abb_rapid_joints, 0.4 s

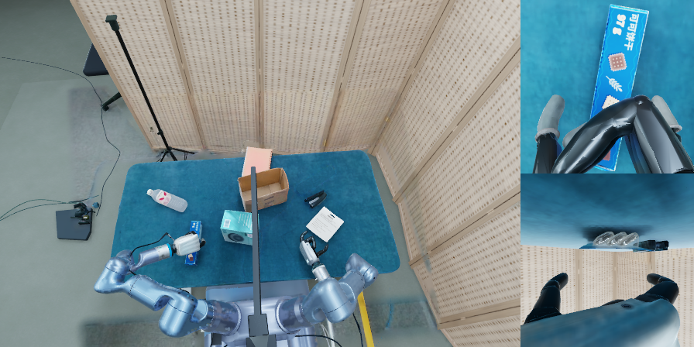R joints 27 -103 -26 -83 -72 104 -110, 331 -276 79, 73 -61 -31, 65 76 0, 99, tips 10 72 135, 5 156 140, -8 83 87, -26 81 81, -40 82 67. L joints -32 -70 0 -61 139 72 25, 347 300 80, 32 14 -94, 13 -99 -10, 90, tips 20 78 128, 32 155 134, 33 87 88, 41 86 64, 54 83 52. Camera -134 -13 1383, 54 -1 -84, -4 -100 -1
T_ROB_R: MoveAbsJ [27.2,-103.2,-26.2,-82.5,-72.3,104.4,-109.8], vmax, fine, tool0;
T_ROB_R: g_MoveTo 98.8;
T_ROB_R: Set_thumb [9.7,71.8,135.4];
T_ROB_R: Set_index [4.6,155.7,140.3];
T_ROB_R: Set_middle [-8.5,82.6,87.2];
T_ROB_R: Set_ring [-25.8,81.1,81.4];
T_ROB_R: Set_little [-40.5,82.2,66.5];
T_ROB_L: MoveAbsJ [-32.4,-70.0,-0.4,-60.6,138.6,72.4,25.4], vmax, fine, tool0;
T_ROB_L: g_MoveTo 89.8;
T_ROB_L: Set_thumb [19.5,77.8,128.1];
T_ROB_L: Set_index [31.9,155.3,134.4];
T_ROB_L: Set_middle [33.4,86.7,87.8];
T_ROB_L: Set_ring [40.6,85.7,63.8];
T_ROB_L: Set_little [54.0,82.5,51.5];

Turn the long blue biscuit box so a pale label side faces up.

T_ROB_R: g_MoveTo 103.3;
T_ROB_R: Set_thumb [9.6,72.5,135.1];
T_ROB_R: Set_index [4.5,154.9,140.5];
T_ROB_L: MoveAbsJ [-32.1,-75.3,0.2,-53.8,139.3,74.2,24.7], vmax, fine, tool0;
T_ROB_L: g_MoveTo 74.4;
T_ROB_L: Set_thumb [19.0,82.8,125.2];
T_ROB_L: Set_index [32.6,149.4,135.2];
